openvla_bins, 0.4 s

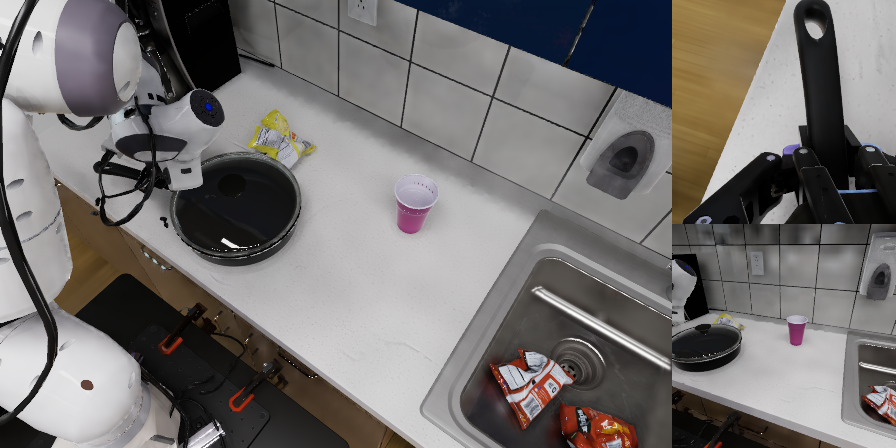R -422 -96 1068, -61 29 74, 29 -79 54, 25. Camera 887, 0 -57 -82

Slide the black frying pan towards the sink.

184 159 108 128 128 128 0
